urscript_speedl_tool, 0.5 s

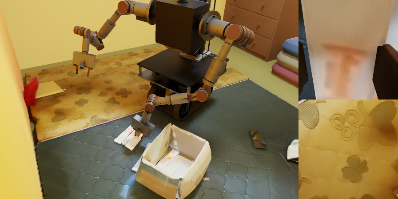R -467 851 1566, -20 96 -21, -98 -20 5, 72. L -66 1148 1252, -25 96 15, -83 -29 47, 42. Camera 1210, 0 56 83, 100 0 0

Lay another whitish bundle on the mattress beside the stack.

speedl(in_tool([0.000, 0.000, 0.000, 0.00, 0.00, 0.00]), a=5) # right
rq_move(2) # right
speedl(in_tool([-0.037, 0.004, 0.056, -0.03, 0.01, 0.02]), a=5) # left
rq_move(127) # left
